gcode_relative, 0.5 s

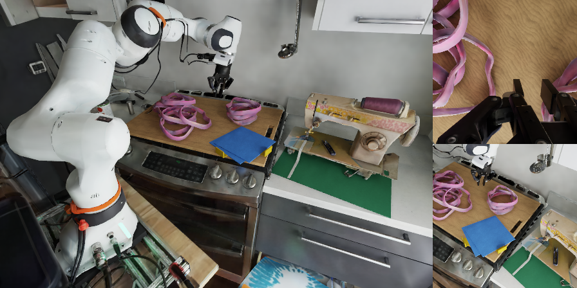R 701 204 189, -13 17 -98, 93 -33 -18, 28. Camera -78 -518 646, 59 56 -59, 68 -73 -2

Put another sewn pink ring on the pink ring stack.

G91 G1 X-19.8 Y65.0 Z11.5 A-1.6 B-1.8 C7.9 S28.3
